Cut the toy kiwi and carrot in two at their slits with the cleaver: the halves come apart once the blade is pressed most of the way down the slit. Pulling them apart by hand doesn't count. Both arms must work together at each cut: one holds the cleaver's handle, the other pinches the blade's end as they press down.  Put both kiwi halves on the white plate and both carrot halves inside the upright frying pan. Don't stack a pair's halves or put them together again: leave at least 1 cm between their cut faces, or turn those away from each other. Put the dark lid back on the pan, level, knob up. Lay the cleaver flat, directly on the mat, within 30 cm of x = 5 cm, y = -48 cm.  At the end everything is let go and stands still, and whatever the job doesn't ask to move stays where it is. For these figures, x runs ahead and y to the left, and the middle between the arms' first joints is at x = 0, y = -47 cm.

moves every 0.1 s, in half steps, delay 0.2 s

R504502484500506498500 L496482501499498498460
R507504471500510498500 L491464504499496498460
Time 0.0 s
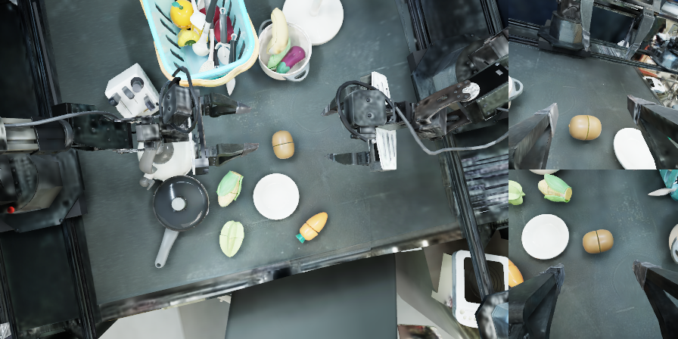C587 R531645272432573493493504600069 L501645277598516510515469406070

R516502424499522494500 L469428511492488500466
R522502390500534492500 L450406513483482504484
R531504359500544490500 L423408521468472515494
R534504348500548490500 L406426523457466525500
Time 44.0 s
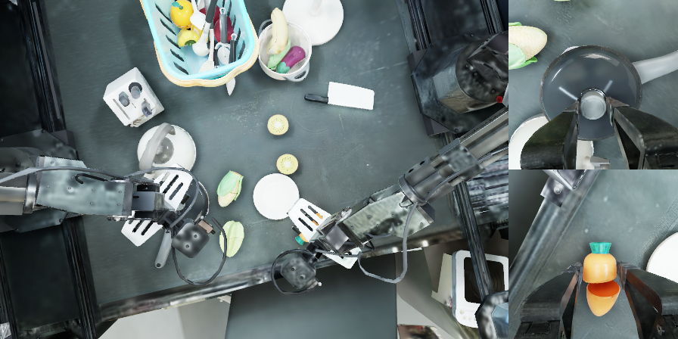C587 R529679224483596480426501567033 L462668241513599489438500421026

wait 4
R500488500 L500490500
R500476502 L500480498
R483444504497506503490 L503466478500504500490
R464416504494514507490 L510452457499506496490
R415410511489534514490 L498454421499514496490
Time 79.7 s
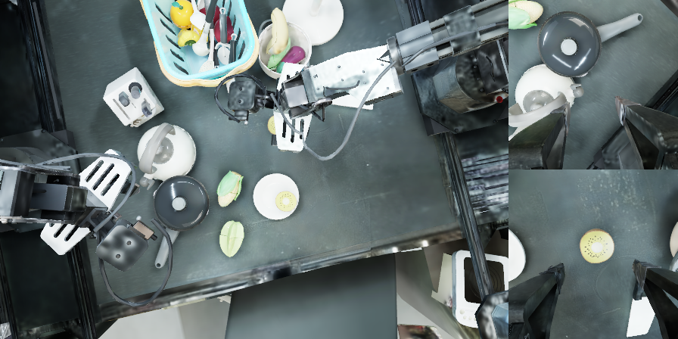C587 R514666283486599500510502599069 L447637244513599489438500421045

R497552503
R498552500
R500544502
R502536500
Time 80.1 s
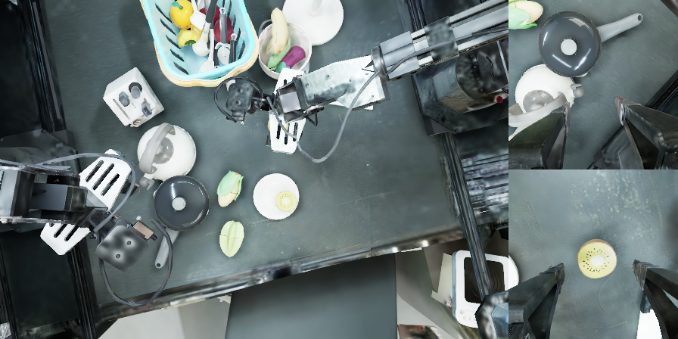C587 R512674284486599501515501599069 L447637244513599489438500421045

R502524500
R504518501
R504514501
R504512501
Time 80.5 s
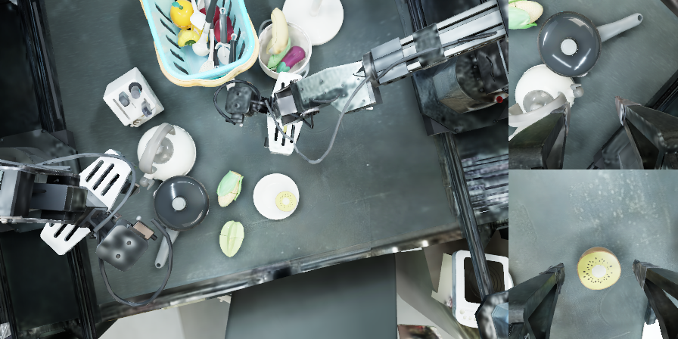C587 R512676284486599501514501599069 L447637244513599489438500421045

R506514501
R503510503
R502504500
hold
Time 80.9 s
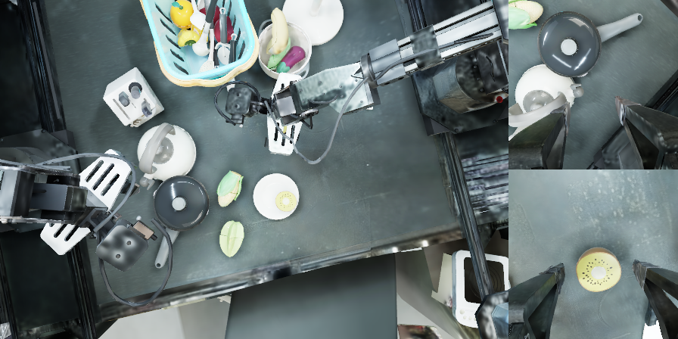C587 R512678284487599502514500599069 L447637244513599489438500421045

hold
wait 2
R500502500500500500462
R500502500500498500462
R500500500500500500475
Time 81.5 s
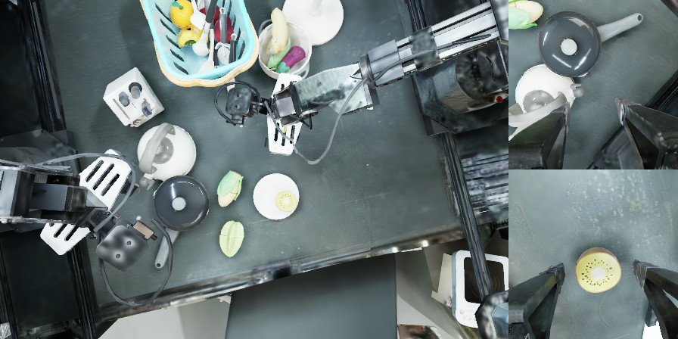C587 R513678284487599502514500599062 L447637244513599489438500421045

R500500500500500500489
R500500500500498500490
R500500498498500500490
hold
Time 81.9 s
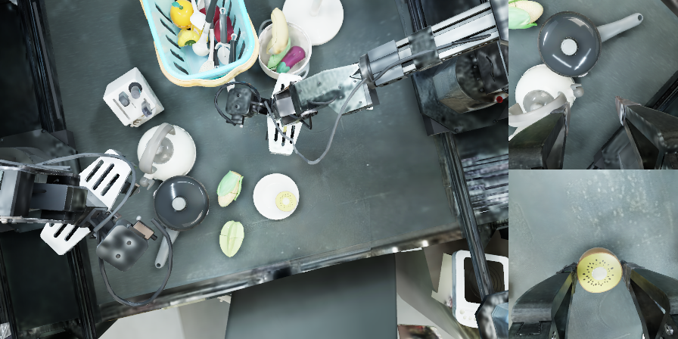C587 R513678284487599502514500599042 L447637244513599489438500421045

hold
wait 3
R500486500
R500474500
R497444487499504496490
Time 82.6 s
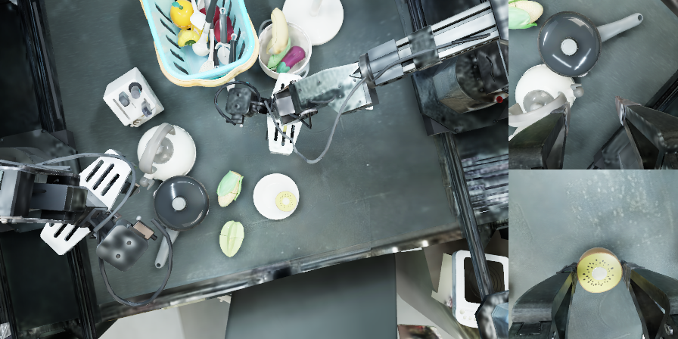C587 R513678284487599501514500599042 L447637244513599489438500421045

R492418473496506493490
R491410434489518479490
R493416398483528467490
R499444364479534452490
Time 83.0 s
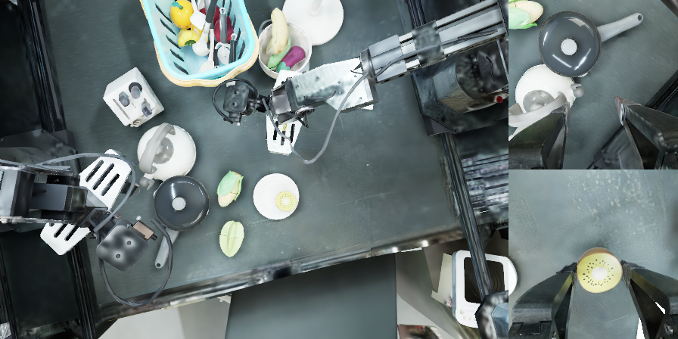C587 R513669281497600500520501598041 L447637244513599489438500421045

R503466351476538445490
R504488351475538443490
R503500359476536445490
R503504392481526460490
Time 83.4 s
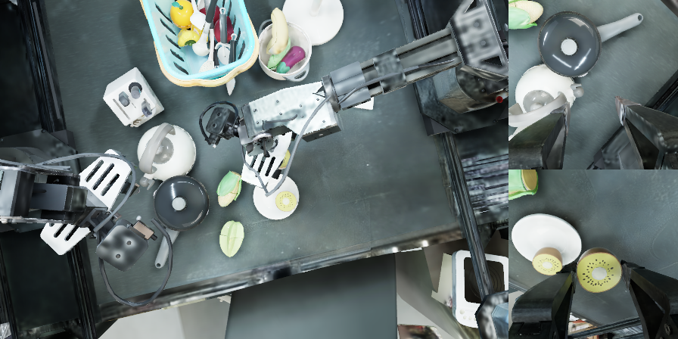C587 R513663261523596486542503591041 L447637244513599489438500421045

R502504422486516474490
R498496456493508488490
R499490477
R499488485
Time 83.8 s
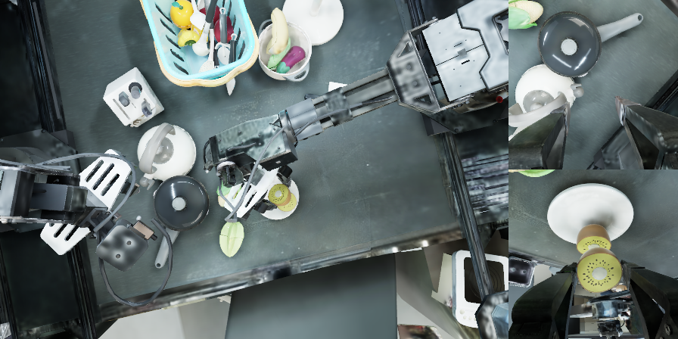C587 R514666244543586471557499582041 L447637244513599489438500421045

R499488487
R501486488
R501488488
R500488490
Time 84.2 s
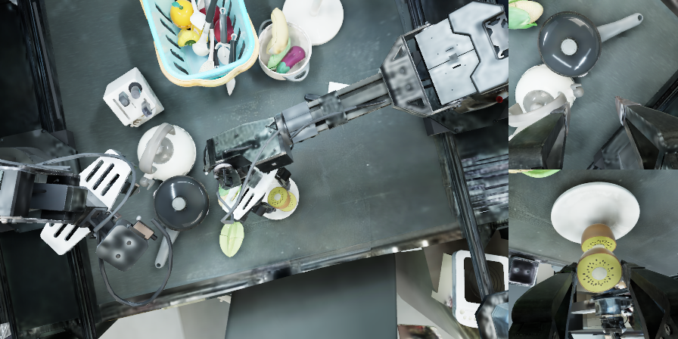C587 R514666244543586471557499582041 L447637244513599489438500421045

R499490496
R499492498
R498492500
R498494500
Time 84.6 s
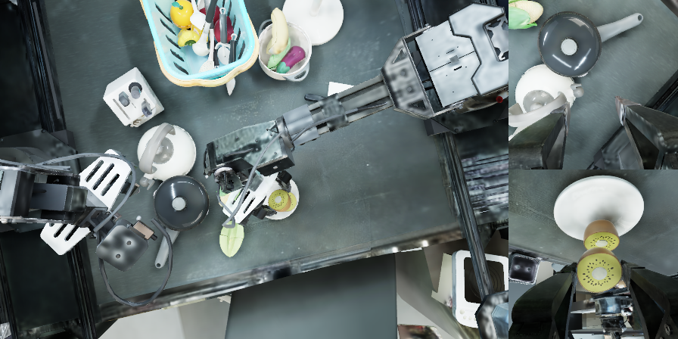C587 R514666242543586471557499582041 L447637244513599489438500421045

R500494500
R500496500
R498496500
R500496500
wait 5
R495502505500498502490
R489506510
R475514521501496502490
R460520530501494504490
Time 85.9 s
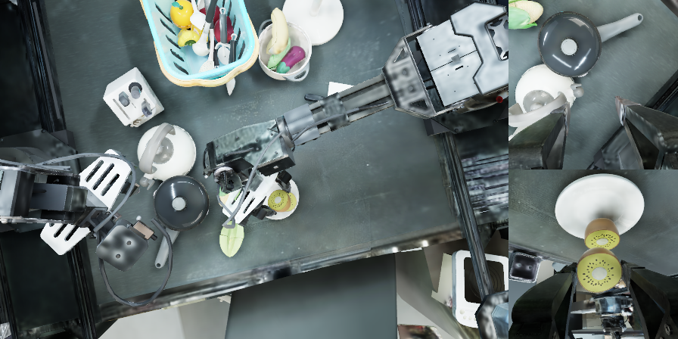C587 R513665242542586471556500583041 L447637244513599489438500421045

R462540532502494500490
R468554531
R480560522
R490558514
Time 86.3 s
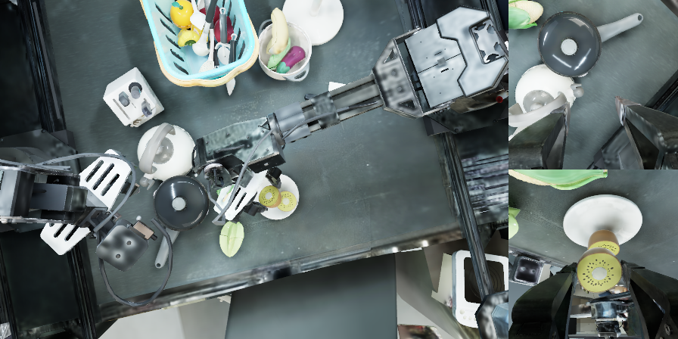C587 R508666245541587472553502585041 L447637244513599489438500421045

R495550511
R497542512
R502534511
R504528511
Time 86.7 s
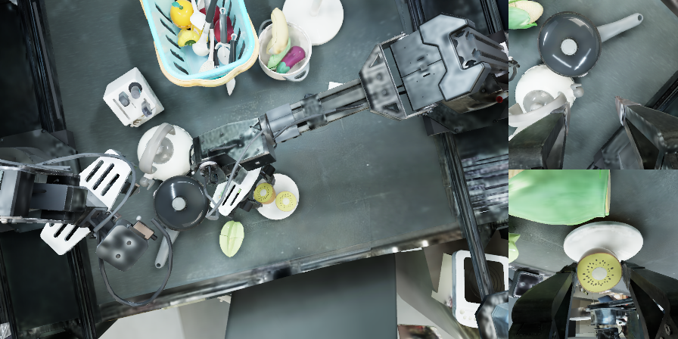C587 R506672246540587473553502585041 L447637244513599489438500421045

R504528511
R503526513
R502518511
R501510506
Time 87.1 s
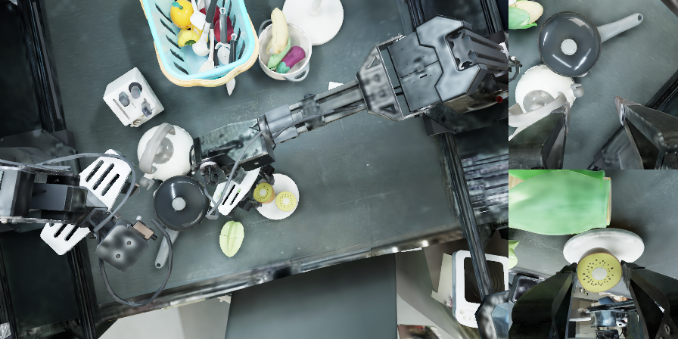C587 R506674246541587473553501585041 L447637244513599489438500421045

R500506502
hold
hold
hold
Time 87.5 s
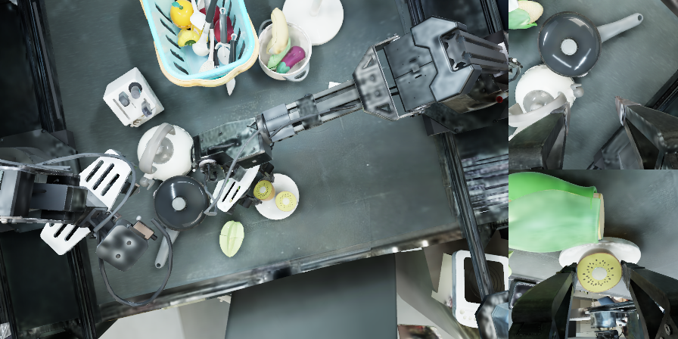C587 R506676247542587473553501585041 L447637244513599489438500421045

hold
R500500498500498502514
R500500498500498502512
R500498498500500500508
hold
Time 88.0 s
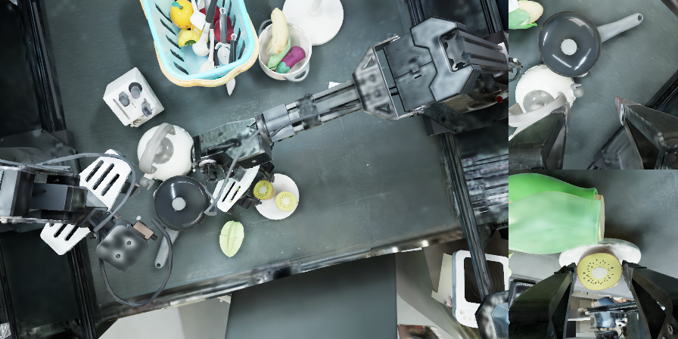C587 R506676247542587473553501585048 L447637244513599489438500421045

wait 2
R498494500
R498492501
R495470503
R493450504
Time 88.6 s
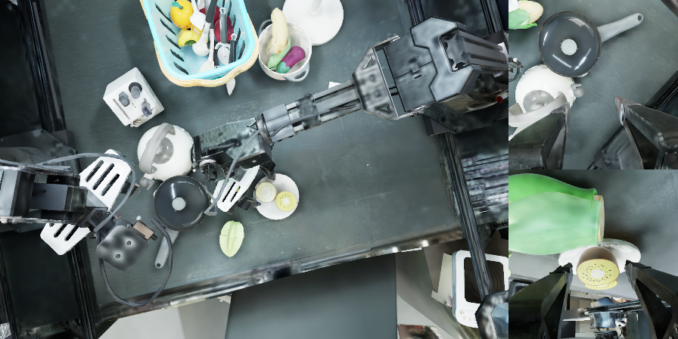C587 R507676247542587473553501585052 L447637244513599489438500421045

R502424509
R514404511
R518408510499502506500
R522428509
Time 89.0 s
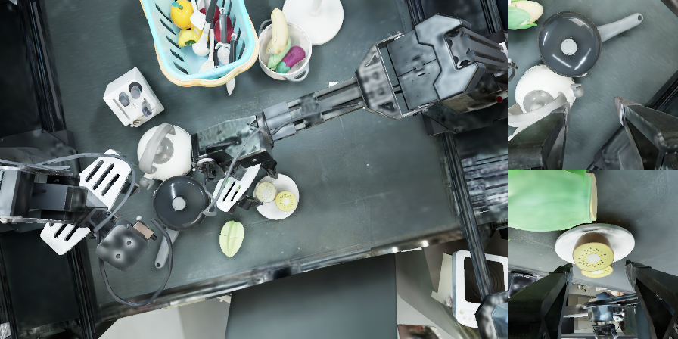C587 R508668248543586474552500585052 L447637244513599489438500421045

R515456508
R507474504
R501484502
R500486502
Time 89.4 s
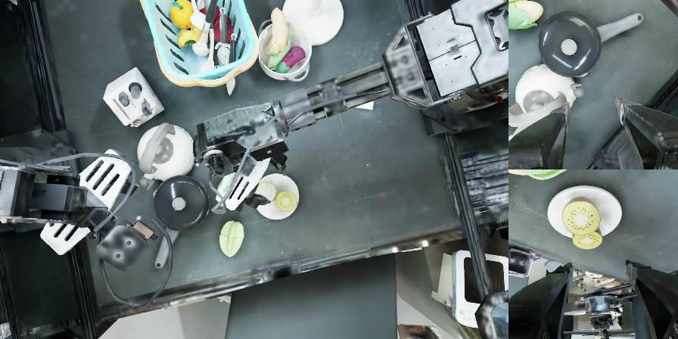C587 R511660249543586474552500585052 L447637244513599489438500421045

R500486502
R500486502
R498488501
R498494501
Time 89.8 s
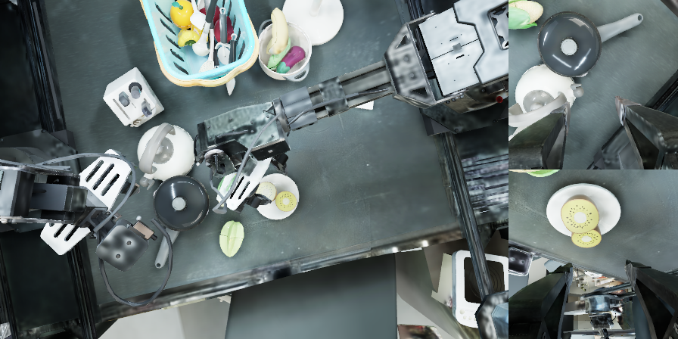C587 R511659249542587474552500585052 L447637244513599489438500421045

R500496502
hold
hold
hold
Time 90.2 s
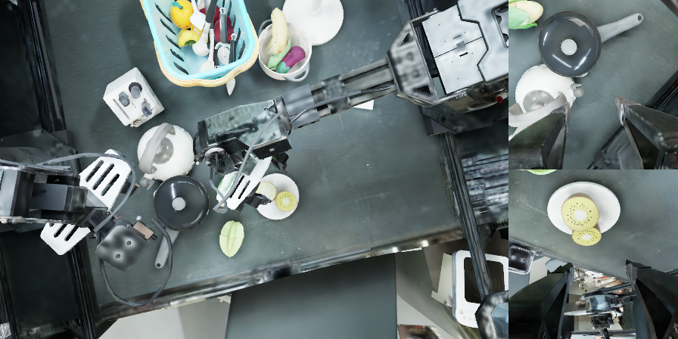C587 R511658250542587473553501585052 L447637244513599489438500421045

hold
hold
hold
hold
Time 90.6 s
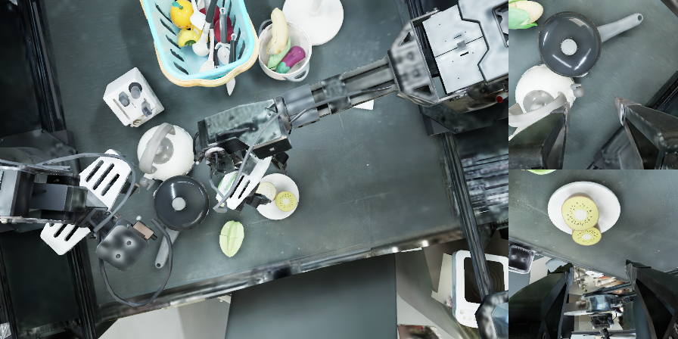C587 R511658250542587473553501585052 L447637244513599489438500421045

hold
hold
hold
hold
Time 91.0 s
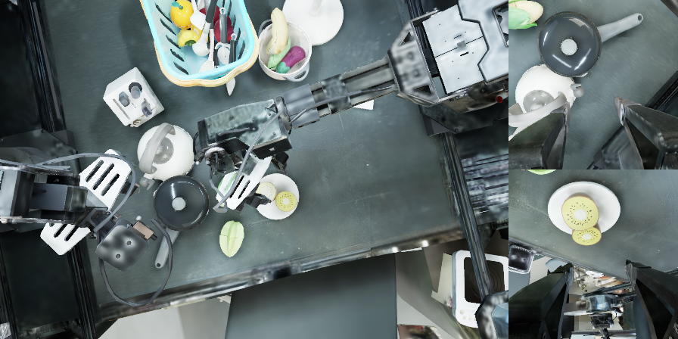C587 R511658250542587473553501585052 L447637244513599489438500421045

hold
hold
hold
hold
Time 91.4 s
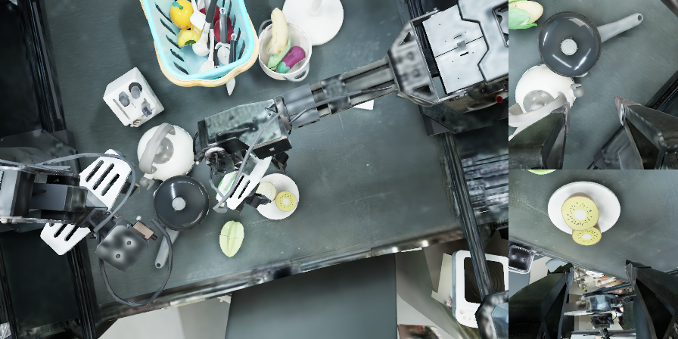C587 R511658250542587473553501585052 L447637244513599489438500421045

done
